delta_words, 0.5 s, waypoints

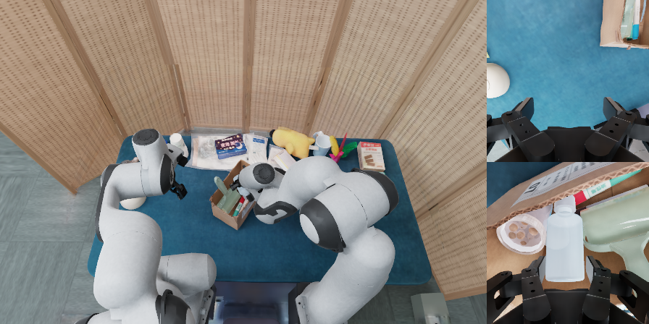R -6 1094 580, -23 89 39, -82 3 -57, 49. L -257 950 461, 0 100 -1, 86 0 -50, 85. Camera 1226, 0 85 53, 100 -1 0

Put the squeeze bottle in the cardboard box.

R right 9 up 28 near 5 open 12 L right 0 tipaway 0 open 1
